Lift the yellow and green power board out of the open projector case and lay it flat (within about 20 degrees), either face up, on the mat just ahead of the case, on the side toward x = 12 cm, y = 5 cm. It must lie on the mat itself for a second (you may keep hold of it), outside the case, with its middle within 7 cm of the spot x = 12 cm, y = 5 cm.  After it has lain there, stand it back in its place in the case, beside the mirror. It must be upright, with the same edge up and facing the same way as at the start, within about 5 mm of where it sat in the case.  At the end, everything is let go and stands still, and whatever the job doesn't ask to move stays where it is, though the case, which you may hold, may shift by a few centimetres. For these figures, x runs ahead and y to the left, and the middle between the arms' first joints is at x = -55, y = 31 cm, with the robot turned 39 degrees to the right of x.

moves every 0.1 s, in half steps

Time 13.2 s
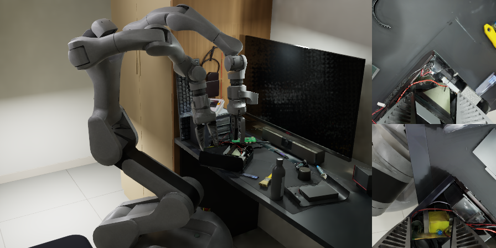C520 R530690687519597482592489537058e476570644 L563679682507599485532483407058e491552709

R496502503
R494502503
R496500503
R496500503
R496500503
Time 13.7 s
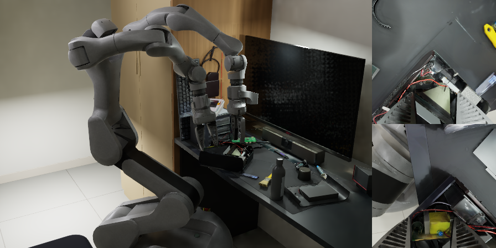C520 R530690688518597482592489537058e476571643 L563679682507599485532483407058e491552709

hold
hold
hold
hold
R502500502500500500488
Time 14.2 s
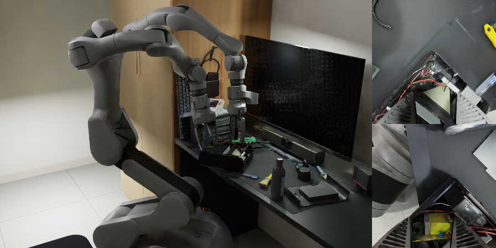C520 R530690688518597482592489537055e476571643 L563679682507599485532483407058e491552709

R502498502500500500488
R502500502500500500478
R502500502500500500480
R500500502500500500480
R500500502500500500481
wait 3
R500498502
R500496502
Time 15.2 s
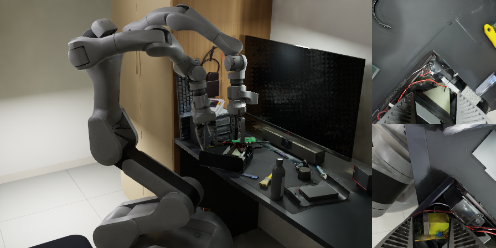C520 R530690688518597482592489537050e476571643 L563679682507599485532483407058e491552709

R504496497500490500490e498506484
R511498491500480500490e498502471
R513500490500476500490
R512500487500476500490
R507500489500486500490
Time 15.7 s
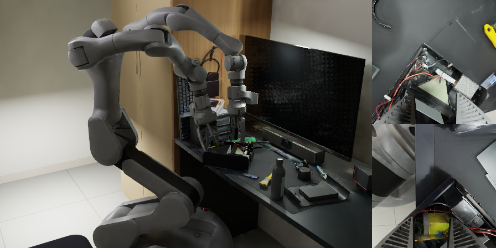C520 R532690687521597486585489551049e475570639 L563679682507599485532483407058e491552709

R503500492
R501502494
R499502494
R497502492498498500514
R497502492498498500509
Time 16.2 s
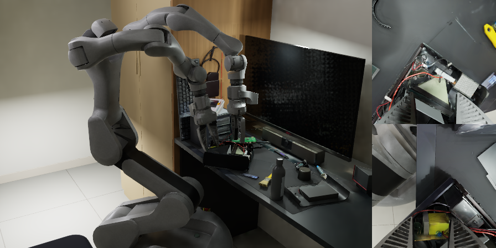C520 R532690687521597486584489552050e475570638 L563679682507599485532483407058e491552709

R497502492489502495507e503510521
R503498494479502487500e508516549
R498500500474502485500
R498500502474502485500
R500500500485502490500
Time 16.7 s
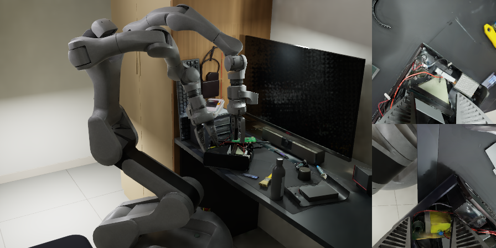C520 R532690686529591471585490552057e476573650 L563679682507599485532483407058e491552709

R502500500495500495500e501512510
R502500496
hold
hold
hold
hold
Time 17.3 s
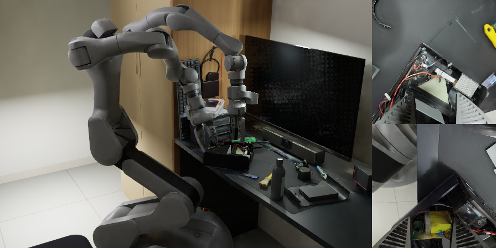C520 R531690686531590468584490553057e476574651 L563679682507599485532483407058e490552709

R500498502500504500500 L491510505500500500471
R499500504500506500500 L483522510500500500471
R498500504 L478526515500498500460
R496502503 L480526516500498500475
R498502502500500502489e501518494 L489520511500500500491
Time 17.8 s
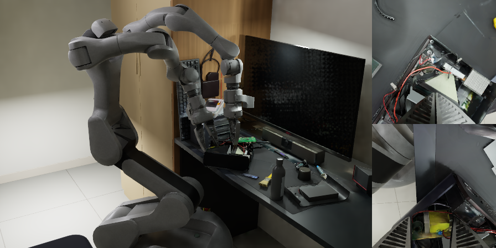C520 R532690687531590468585489551054e476575652 L559684684507598484532483407000e489552707

R500502502500500502489e501520492 L495516505
R498504500500502500478 L498514504
R500504500500502500481 L498512504e507496509
R500502500500500500460 L499510504e507494509
R498502500500500500460 L501504504
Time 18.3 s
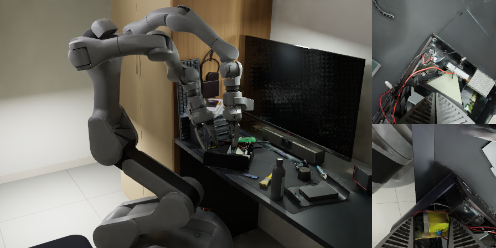C520 R532690687530590467586489550049e476577652 L559687684507598484532482407000e490553708

R498502500500500500460 L499504504
Re501512492 L498506502
Re501512492 L498506502
R498504500
hold
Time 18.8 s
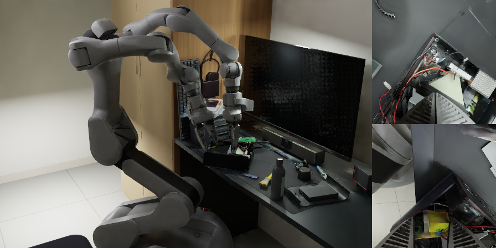C520 R532689687530589467586489550048e476578651 L559688684507599484532483407000e490553708

hold
hold
hold
hold
hold
hold
hold
hold
hold
hold
hold
hold
L500502500
L500504500
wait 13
R498500500
R500498500
R500496500
R498494500
R498492500
R498490500
R498486500
R498482500
R500480500
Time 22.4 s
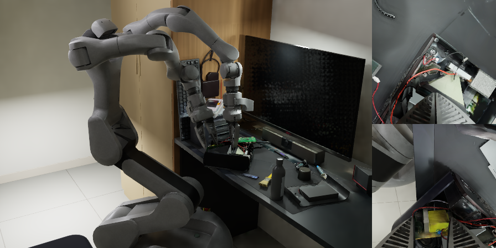C520 R532687687530590467586489550048e476577650 L559688684507598484532483407000e490553708

R502478500
R500486500
R500494500
hold
hold
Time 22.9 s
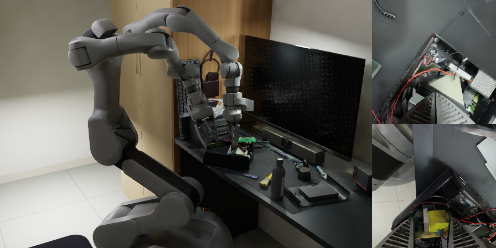C520 R532685687530589467586489550048e476575650 L559688684507598484532483407000e490553708

hold
R500470500 L499464504
R500444498 L501424510
R504424497502502498490 L503384521502494496500
R508416497504504497490 L509368527505488495500
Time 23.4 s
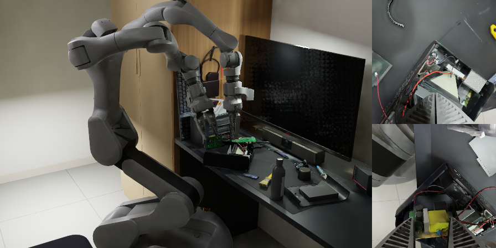C520 R532674687530590468586488549048e476569648 L560673688509599486534484408000e486544710

R523434497517520492490 L513362538505484491500
R533458496532536488490e496498453 L516362544505482489500
R545476494538546485490e499524447 L518368561506478487500
R549482492538546485490 L521372569506478485500
R555492493538546485490 L518382583508478487500e445430533
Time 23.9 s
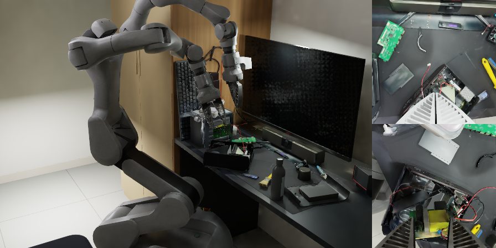C520 R542663689534593486594468514048e475570638 L564642702520598494548485414000e473526713

R557500493538546487490 L515388591508476487500e447434538
R557510495540546489490 L508408598508476487500
R559516495540546489490e496550481 L499426601506478487500
R567518495538546489490 L491450586505484489500
R577514498538546487490 L489466571505488491500e462464529
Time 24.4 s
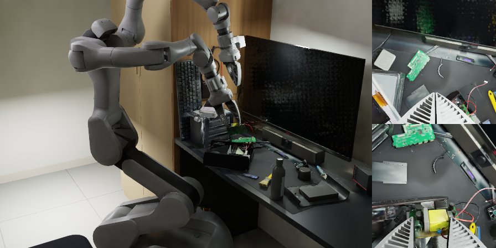C520 R557663691542591502587460470048e475584633 L565625723529596503560484422000e462516718

R569528499538546489490 L491482539502492496500e480470532
R563538500538546489490 L496490514
R558548501537544491490 L498498504
R552558503539542491490e475588509 L498500504
R551560513540542489490e471580506 L498498504e498490514
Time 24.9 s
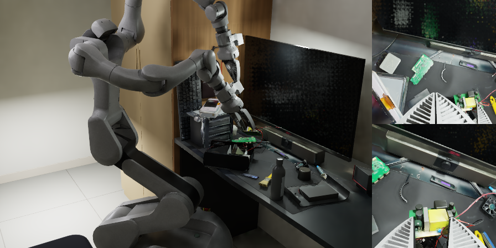C520 R576669693558580514558470424048e470608636 L564623728531595505562484423000e460512722

R560550506540546487490 L498498502e498490516
R549558510540544489490 L498500502
R538566515540542489490 L498500502
R530570516540542489490
R528570514540544487490
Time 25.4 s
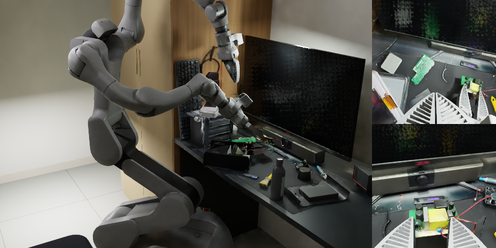C520 R590680695574566514522496402048e460627641 L563623728530595505563484424000e460511724

R517578512527528491490
R509584509514514498490
R503562504506504501490
R499540504
R498524502
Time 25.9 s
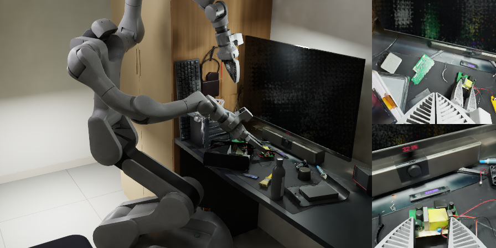C520 R592694696576563513512506401048e455635646 L563623728530595505563484424000e460511724

R498520502
R500516502
R500514502
R498512502
R498510504
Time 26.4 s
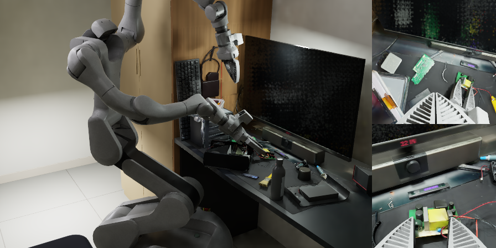C520 R592697696576563513512506401048e454635647 L563623728530595505563484424000e460511724

R498510504
R496508501
R496508501
R496508501
R496508501
R496508501
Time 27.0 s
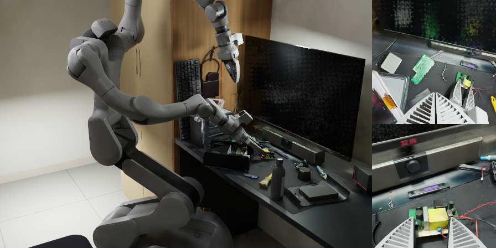C520 R592697696577563513512506401048e454636647 L563623728530595505563484424000e460511724

R496506501
hold
hold
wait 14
R504484502
R505470505
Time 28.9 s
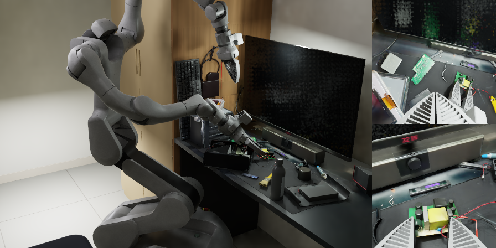C520 R591698696576564513512506401048e454636647 L563623728530595505563484424000e460511724

R503432504
R500400502498498498490
R487404494479480505490
R478422485462464511490
R471426478454458510490
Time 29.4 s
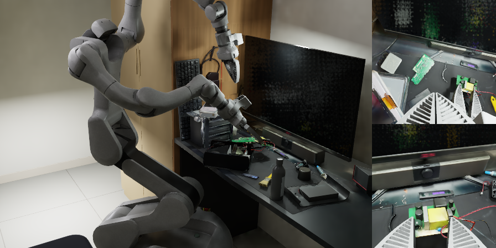C520 R586681696569571515530491405047e462625642 L563623728530595505563484424000e460511724

R465428477454456510490
R454432480456456513490
R450432478456458513490
R446440479456458511490
R444442479457458509490e532376474
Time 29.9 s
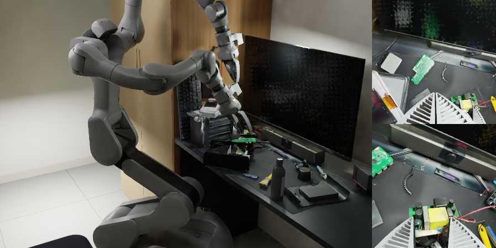C520 R569672692552585509566466433047e472603637 L563623728530595505563484424000e460511724

R440446480456458511490e527366479
R448438481457456509490
R445448489455454508490
R440458492457456509490
R442466499459456509490
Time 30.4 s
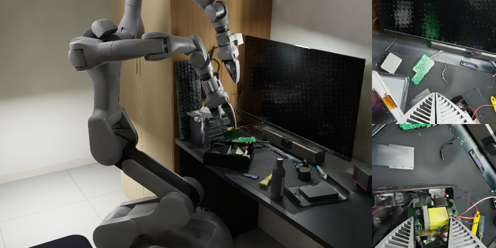C520 R550666686539592491589460479047e475574637 L563623728530595505563484424000e460511724

R443474503459454509490e489370551
R447484507458452511490e485380567
R452484510456450511490
R454498510456452511490
R454512510456452513490
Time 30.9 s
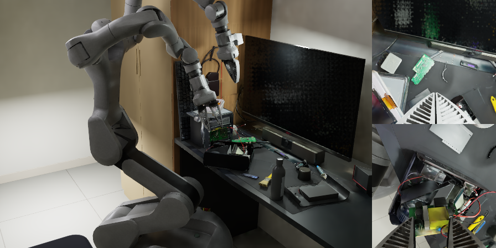C520 R535666685535589471592473528047e472553652 L563623728530595505563484424000e460511724

R464522512462458511490
R470530512468464510490
R485520510483478506490e501514524
R495506509496492501490e504514501
R499502506
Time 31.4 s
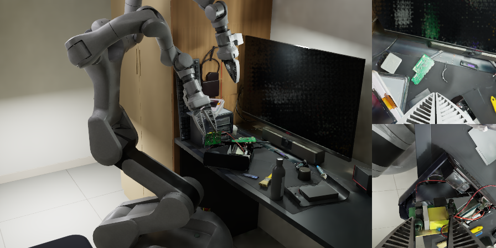C520 R530671685536585462586486549047e471553661 L563623728530595506563484424000e460511724

R501498506
R501498508
R503498508
R503498504
R501498504
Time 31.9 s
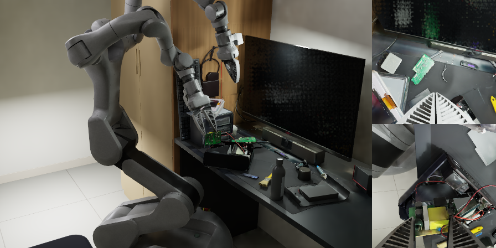C520 R530671686536585462586485549047e471553662 L563623728530595506563484424000e460511724

hold
hold
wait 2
R500508500
R498514498500502500490
R497522496
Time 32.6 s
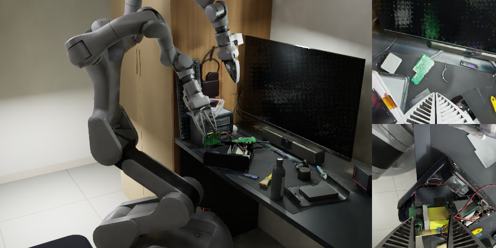C520 R530672687536585463586485549047e472554662 L563623728530595506563484424000e460511724

R499526494e513540490
R499526496e514542488
R494528497
R500520498
R506514497
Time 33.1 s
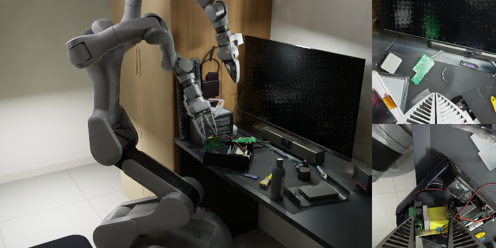C520 R531677686536585462586485549047e473561660 L563623728530595506563484424000e460511724

R508512499
R508512499e507528491
R504508499e507524491
R498508498
hold
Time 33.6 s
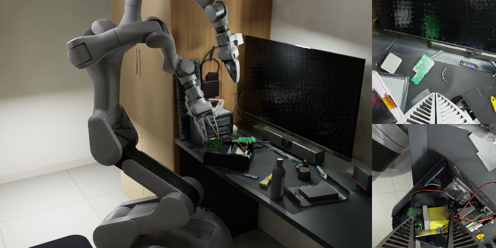C520 R533678686536585462586485549047e474564660 L563623728530595506563484424000e460511724

hold
hold
R498508498
R498514500
R498520500
R498522500
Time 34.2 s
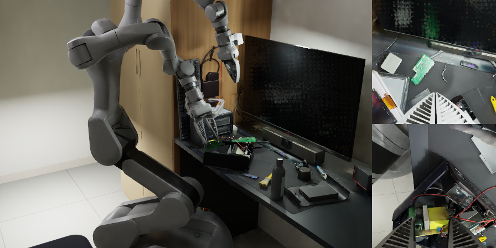C520 R532681687536585462586485548047e475566660 L563623728530595506563484424000e460511724

R498524500e505536495
R498524500e505540495
R492526501
R494522501
R498518500
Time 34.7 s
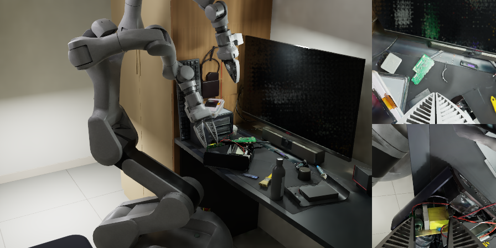C520 R532686687536585462586485548047e476573659 L563623728530595506563484424000e460511724

R498516500
R500514498
R500512498e503526494
R500512498e503528492
R494514497
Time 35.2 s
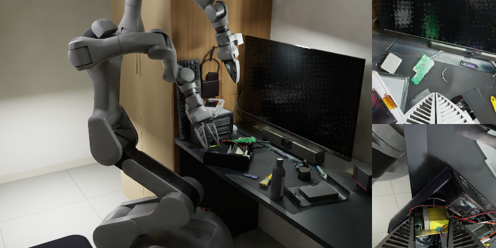C520 R533687687537585462586484548047e476576658 L563623728530595506563484424000e460511724

R492514499
R500500500500500500490
R500500500
R498496502
R498494502
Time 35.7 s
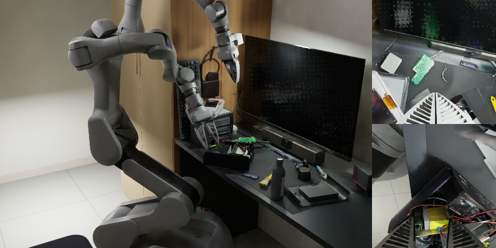C520 R533687687537585462586484548047e476576658 L563623728530595506563484424000e460511724

R496492501499500504490
R494492501497498508490
R494492501499498506490
R494496499502500502490
R494498499e502506484
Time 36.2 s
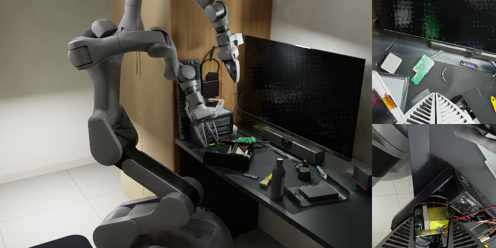C520 R532685687535586462586487549047e476574658 L563623728530595506563484424000e460511724

R496500498e502508488
R494504497
R496502499
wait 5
R496504499
R496508499
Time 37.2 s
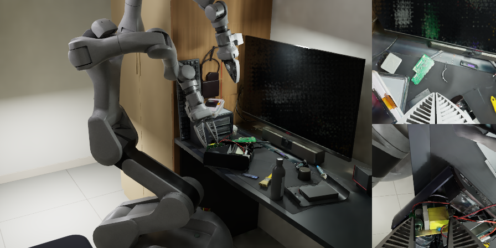C520 R532685687535586462586487549047e476575657 L563623728530595506563484424000e460511724

R498510500
R500510500
R502510498
R502508498
R504506499
